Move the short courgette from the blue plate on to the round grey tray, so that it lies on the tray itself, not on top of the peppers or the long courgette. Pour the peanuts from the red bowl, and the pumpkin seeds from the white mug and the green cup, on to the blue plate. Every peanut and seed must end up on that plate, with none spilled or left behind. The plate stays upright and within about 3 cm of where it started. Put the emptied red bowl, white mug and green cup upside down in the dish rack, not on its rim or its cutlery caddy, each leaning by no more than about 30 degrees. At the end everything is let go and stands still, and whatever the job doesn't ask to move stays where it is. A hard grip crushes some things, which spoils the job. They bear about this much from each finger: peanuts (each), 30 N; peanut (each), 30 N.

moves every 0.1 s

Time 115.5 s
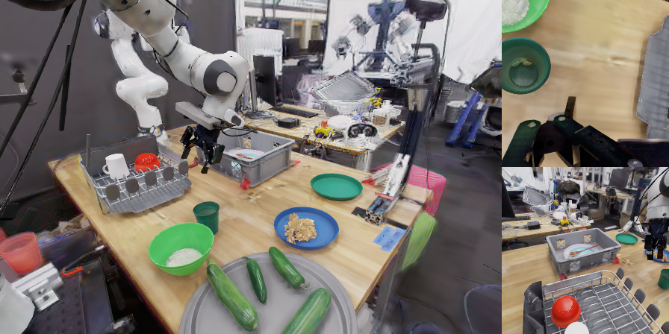C525 R450584428453587484425471559088e430469347

R564522470459533514500
R564526472462531513500
R556530476472523511500
R549532480481516509500
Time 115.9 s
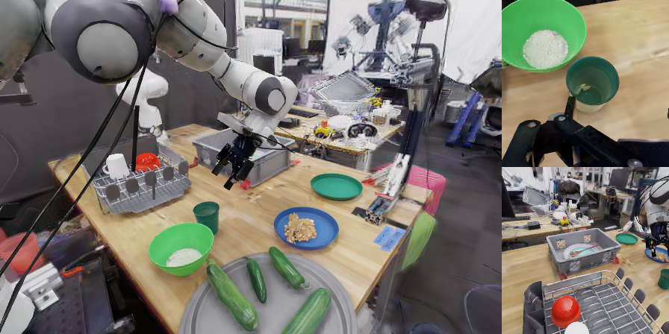C525 R471591415438572470452495587088e443490355

R533526489490509507500
R519518496495504505500
R507507504498501504500
R499498507499499503500
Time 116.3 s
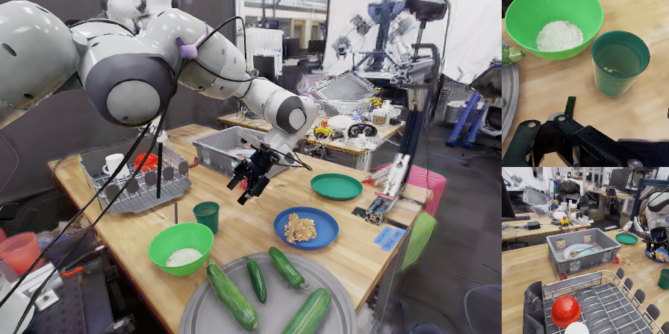C525 R481600409433567470460501592088e448506358

R496493508500499503500
R494492507500498503500
R494493505500499503500
R493494503500499503500
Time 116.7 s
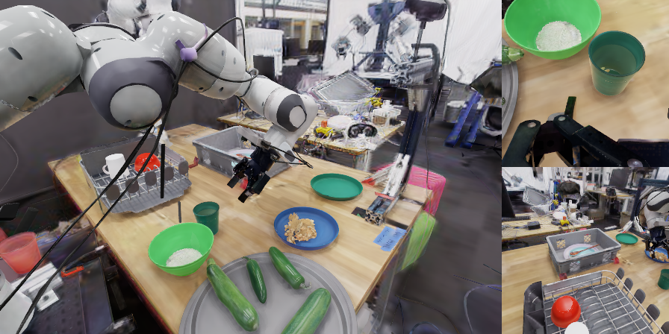C525 R481599411433567469459501591088e447507359

R494497503
R495498502
R497499502
R498499502
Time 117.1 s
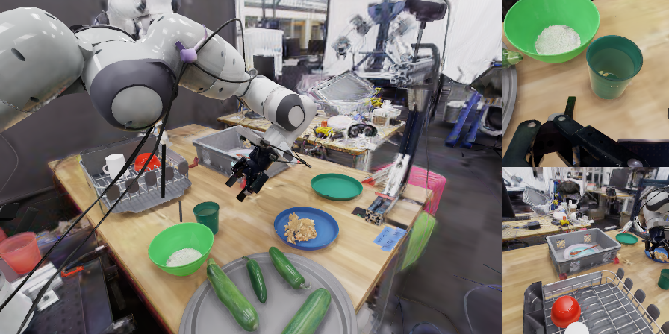C525 R480599411432566468459501591088e447508360

hold
hold
hold
hold
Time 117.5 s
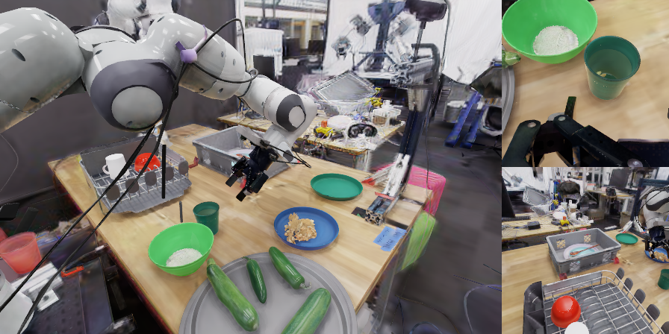C525 R480599411431566469459500591088e447508360

hold
R497503498500499502500
R494506496499499503500
R484517492497500508500
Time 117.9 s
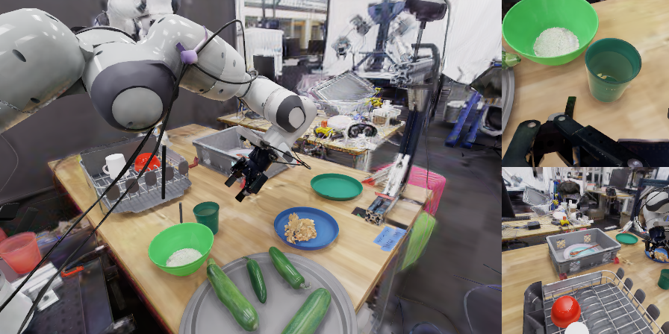C525 R478599411430564468459500591088e447509360

R476528489495500511500
R467537486494500512500
R462543485495500512500
R462538485496500509500
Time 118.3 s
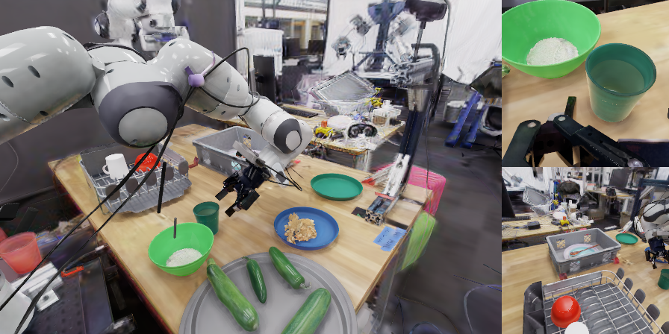C525 R471608407424555465458500591088e448515360

R464530485497500506500
R472520488
R478512490
R485505492
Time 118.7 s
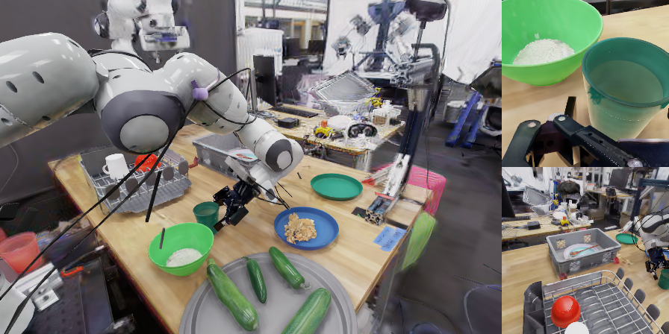C525 R462617404421548463458500591088e449518360

R489500493
R493496495
R495495497
R496495498501501497460
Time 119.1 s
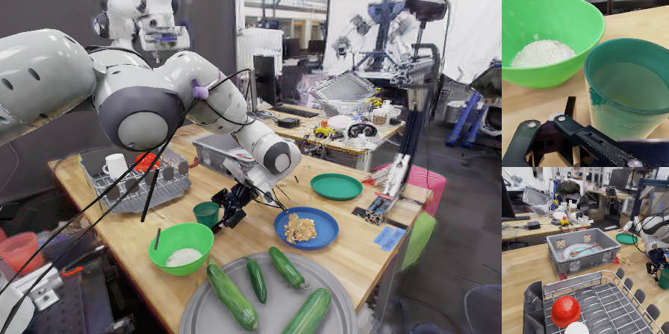C525 R460618403421548463458500591087e449516359

R496495498501501497460
R496496498501501498460
R496496498501501498460
R495496497500501499460
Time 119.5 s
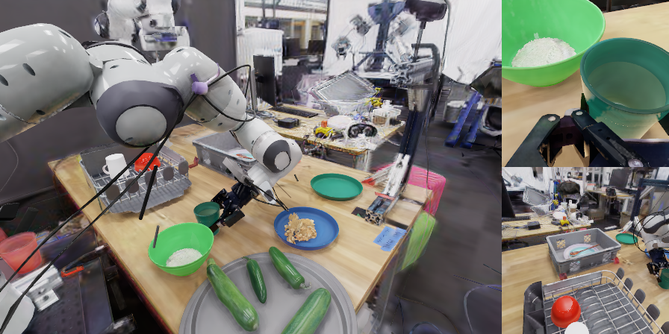C525 R461617403421551464458500591065e449514358

R493497497500500500460
R491499498499500501460
R492501499
R494502500
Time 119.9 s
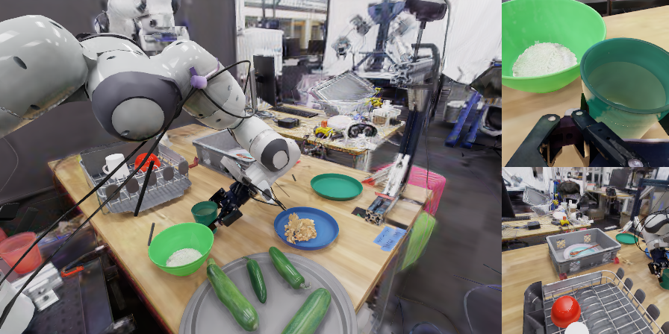C525 R459617402421550464458499591065e449511357

R498502501
hold
R504498502
R506494502
R517485501500505500490
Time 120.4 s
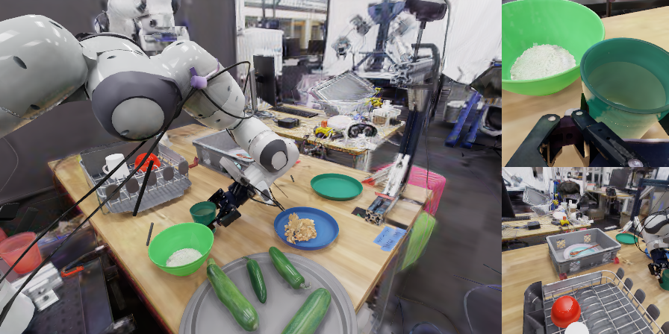C525 R459617402421550464458500591065e449511357

R528476501500510500490
R547468496500521500490
R561464490500531501490
R574465482500539502490
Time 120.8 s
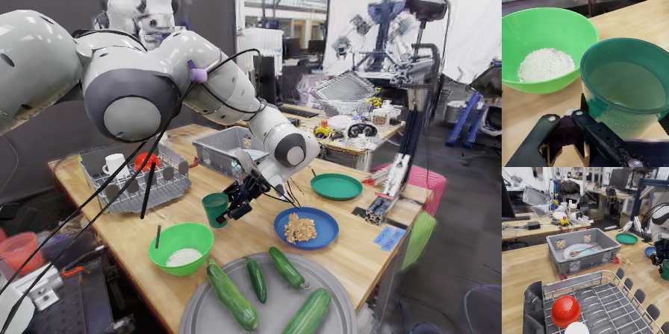C525 R468610403417552478474500597065e451510352

R580469477501543502490
R582474474501542503490
R582479476501541503490
R581485479499539500490
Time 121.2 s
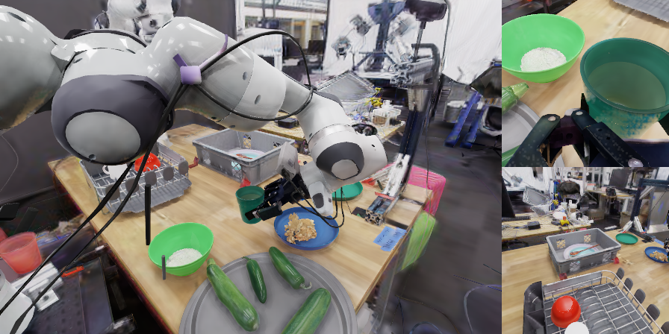C525 R496599393418552522526499597065e456511335

R579491482497537497490
R578497483493536490490
R577500484489536485490
R572501483483535481490
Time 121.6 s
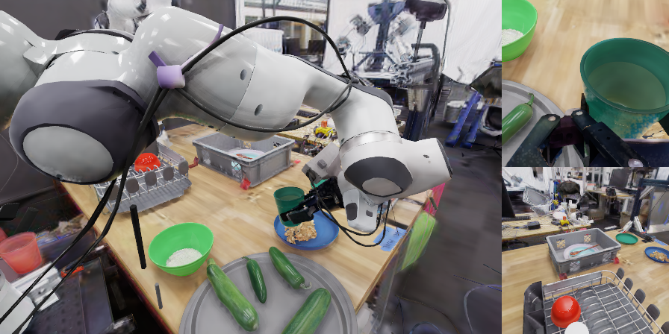C525 R519597387435560547558499581065e457511326

R564499480477533479490
R554502479471528478490
R546506478467523477490
R534515481465514478490
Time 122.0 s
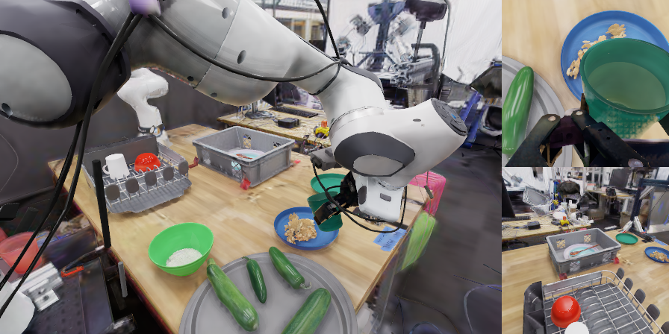C525 R543599380473585545584499554065e453497326

R526522484463507479490
R514521490470502484490
R508518494477499488490
R502511494486498494490
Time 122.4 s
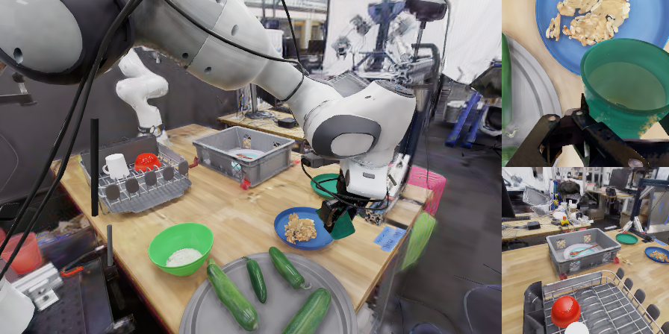C525 R549605379490597521587499549065e450492336

R501505492492497497490
R501500492495497498490
R501498494496497499490
R499498498497496499490
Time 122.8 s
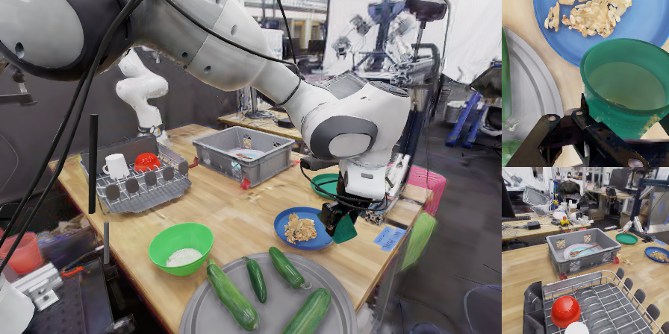C525 R550605377491598518588499548065e449492337

R498499500497496499490
R497500501497496500490
R498500502498497500490
hold
